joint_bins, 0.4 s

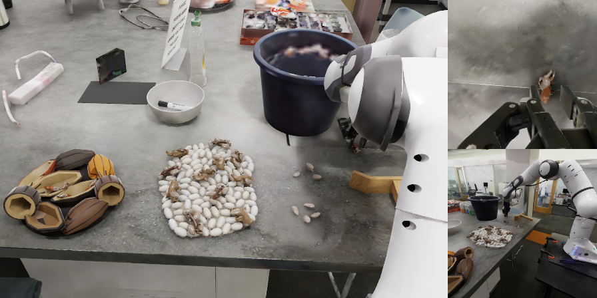R joints -14 41 -1 -88 4 138 -21, 721 -175 20, 14 1 -99, -5 100 0, 32. Camera -124 199 717, 76 -1 -65, 0 -100 1

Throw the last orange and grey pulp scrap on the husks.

128 129 128 128 128 129 128 91
